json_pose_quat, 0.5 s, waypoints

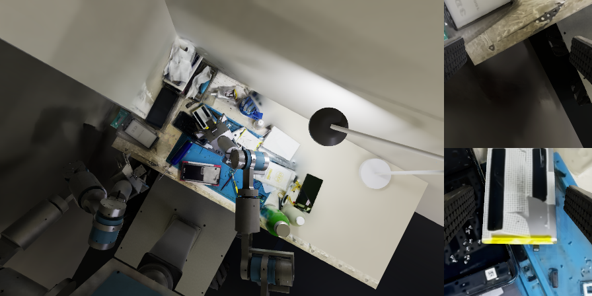R 597 132 21, 26 50 -82, 89 -46 0, 74. L 317 255 148, 14 26 -95, -47 -83 -30, 85. Camera 478 -9 1098, 4 2 -100, 48 -88 0
{"right": {"position": [0.597, 0.132, 0.021], "rotation": [0.155, -0.816, -0.496, -0.253], "gripper": 0.074}, "left": {"position": [0.317, 0.255, 0.148], "rotation": [0.147, -0.956, 0.250, -0.035], "gripper": 0.085}}

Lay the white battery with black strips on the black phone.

{"right": {"position": [0.597, 0.132, 0.019], "rotation": [0.156, -0.817, -0.495, -0.253], "gripper": 0.050}, "left": {"position": [0.319, 0.252, 0.149], "rotation": [0.149, -0.955, 0.252, -0.038], "gripper": 0.086}}
